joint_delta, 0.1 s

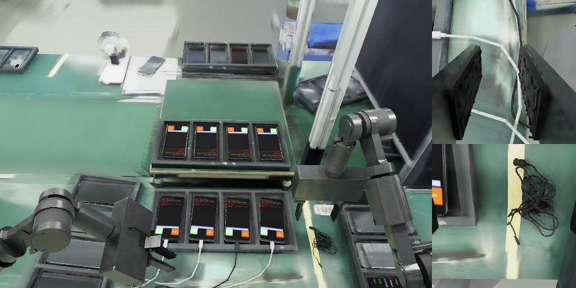R joints 157 -88 -106 -58 20 124 15, 561 -248 111, -3 0 -100, 0 -100 0, 90. L joints -119 -68 145 -123 -51 80 18, 413 135 123, 4 -60 -80, -100 -1 -4, 24. Camera 23 47 914, 71 -2 -71, 0 -100 3

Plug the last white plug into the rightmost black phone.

R499504502497503504497499 L500500500500500500500501
